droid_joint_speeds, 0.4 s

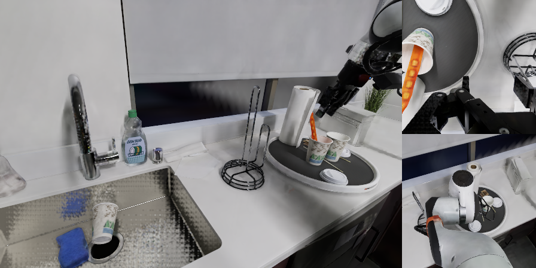R joints 2 -15 -9 -135 5 139 -18, 538 -50 274, 32 7 -94, -14 99 2, 56. Camera 125 554 450, 85 -35 -40, -37 -93 5

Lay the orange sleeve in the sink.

[-0.02, 0.18, -0.12, 0.01, 0.15, 0.34, -0.13, 0.32]
